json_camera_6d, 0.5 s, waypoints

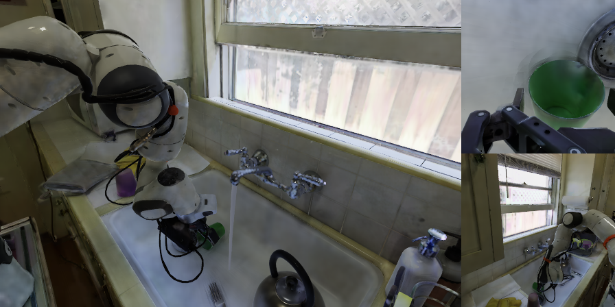R -91 305 885, 21 71 67, -75 -32 57, 89. Camera 547, 1 -89 -47
{"arm": {"position": [-0.091, 0.305, 0.885], "rotation": [-0.624, 0.624, -0.470, -0.753, -0.321, 0.574], "gripper": 0.089}}

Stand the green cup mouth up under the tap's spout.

{"arm": {"position": [-0.086, 0.316, 0.897], "rotation": [-0.618, 0.627, -0.474, -0.757, -0.311, 0.575], "gripper": 0.089}}
